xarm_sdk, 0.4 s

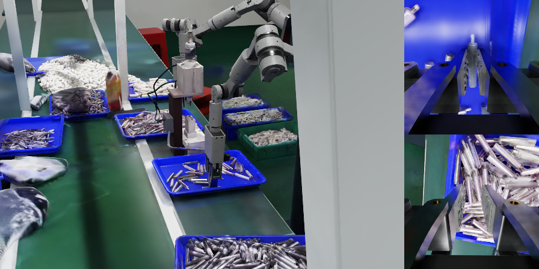R 409 -312 122, -2 0 -100, 97 24 -2, 20. L 458 229 24, 3 -1 -100, 3 100 -1, 10. Camera 901 1625 851, -26 -88 -40, -96 28 0
right.set_servo_cartesian([408.6, -311.8, 122.3, -179.1, -0.3, 104.2])
right.set_gripper_position(209)
left.set_servo_cartesian([457.9, 229.4, 24.3, -179.7, 1.6, 178.4])
left.set_gripper_position(104)

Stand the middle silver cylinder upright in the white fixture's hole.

right.set_servo_cartesian([410.3, -293.2, 129.5, -184.3, -9.5, 100.7])
right.set_gripper_position(467)
left.set_servo_cartesian([456.8, 222.3, 60.8, -178.0, 2.6, 182.6])
left.set_gripper_position(0)
